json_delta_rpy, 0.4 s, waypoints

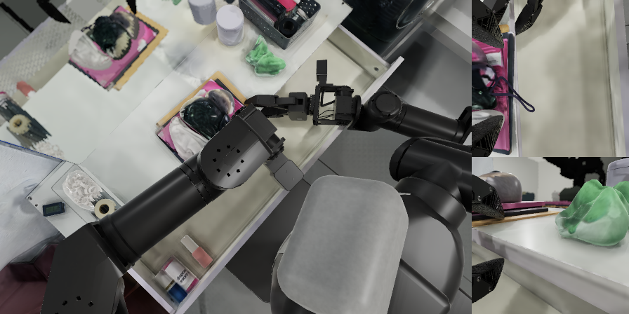R 388 -199 -21, 78 54 -31, -25 -19 -95, 58. L 332 -83 62, 18 -2 -98, 9 100 -1, 92. Camera 227 43 792, 11 -13 -99, -75 -66 0

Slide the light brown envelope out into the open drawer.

{"right": {"position": {"x": -25.7, "y": -3.9, "z": -19.7}, "rotation": {"roll": -1.0, "pitch": 2.5, "yaw": -0.2}, "grip": 0.60}, "left": {"position": {"x": -12.2, "y": 1.8, "z": -6.8}, "rotation": {"roll": 0.2, "pitch": 0.1, "yaw": -1.3}}}
